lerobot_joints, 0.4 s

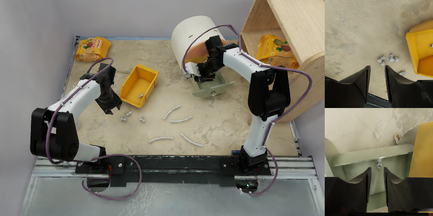R joints 18 111 86 -48 -23 -86, 402 -139 83, 13 45 -88, 94 23 26, 25. L joints -10 80 52 -50 -9 -50, 240 264 75, 22 13 -97, 64 -76 4, 32. Camera -168 31 879, 46 1 -89, 1 -100 -1
{"right_j1.pos": 18.0, "right_j2.pos": 111.5, "right_j3.pos": 86.2, "right_j4.pos": -47.6, "right_j5.pos": -23.1, "right_j6.pos": -85.8, "right_grip.pos": 28, "left_j1.pos": -9.5, "left_j2.pos": 79.6, "left_j3.pos": 51.5, "left_j4.pos": -50.4, "left_j5.pos": -9.4, "left_j6.pos": -49.5, "left_grip.pos": 36}

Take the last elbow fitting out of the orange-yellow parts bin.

{"right_j1.pos": 17.9, "right_j2.pos": 112.0, "right_j3.pos": 86.5, "right_j4.pos": -47.8, "right_j5.pos": -22.9, "right_j6.pos": -85.5, "right_grip.pos": 28, "left_j1.pos": -11.4, "left_j2.pos": 83.5, "left_j3.pos": 54.5, "left_j4.pos": -33.2, "left_j5.pos": 11.3, "left_j6.pos": -1.6, "left_grip.pos": 34}
